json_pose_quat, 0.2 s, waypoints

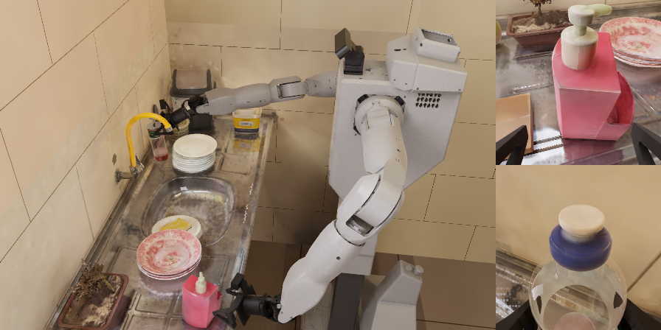R 882 -203 223, 83 33 -45, 39 -92 4, 61. L 443 611 123, 89 -27 -36, -29 -96 0, 88. Base. Head 0 44. Camera 231 1597 1315, 11 -82 -56, -99 -14 0
{"right": {"position": [0.882, -0.203, 0.223], "rotation": [0.085, -0.832, -0.180, -0.518], "gripper": 0.061}, "left": {"position": [0.443, 0.611, 0.123], "rotation": [0.085, 0.814, -0.119, 0.561], "gripper": 0.088}, "base": [0.000, 0.000, 0.000], "head": [0.000, 0.772]}

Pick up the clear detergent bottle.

{"right": {"position": [0.884, -0.204, 0.253], "rotation": [0.085, -0.830, -0.178, -0.523], "gripper": 0.020}, "left": {"position": [0.429, 0.610, 0.129], "rotation": [0.089, 0.813, -0.123, 0.562], "gripper": 0.090}}
